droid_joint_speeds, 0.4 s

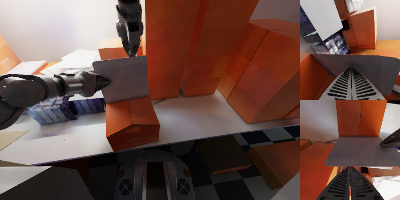R joints 55 4 -122 -56 7 49 55, 455 114 426, 37 10 -92, -26 96 0, 0. L joints 108 61 -30 -139 -155 -6 39, 383 235 324, 79 -36 -50, 45 -21 87, 0. Base. Head 0 44. Camera -116 25 682, 71 0 -70, 0 -100 -1

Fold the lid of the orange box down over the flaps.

[0.04, -0.04, -0.01, -0.11, -0.01, -0.06, -0.01, 1.00, -0.01, -0.01, 0.00, 0.00, 0.00, 0.01, 0.01, 1.00, 0.000, 0.000, 0.000, 0.00, 0.00]
